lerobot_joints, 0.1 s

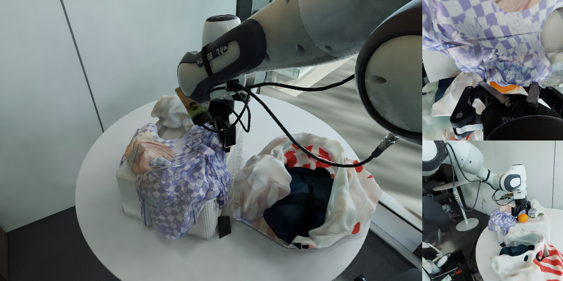R joints 22 25 -14 -103 7 128 94, 641 106 185, -1 0 -100, 100 1 -1, 88. Camera 77 340 706, 72 -27 -64, -35 -94 0
{"j1.pos": 22.5, "j2.pos": 25.2, "j3.pos": -14.4, "j4.pos": -103.0, "j5.pos": 6.7, "j6.pos": 127.7, "j7.pos": 94.0, "grip.pos": 100}

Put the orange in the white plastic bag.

{"j1.pos": 22.3, "j2.pos": 25.4, "j3.pos": -14.4, "j4.pos": -102.4, "j5.pos": 6.8, "j6.pos": 127.3, "j7.pos": 93.9, "grip.pos": 100}
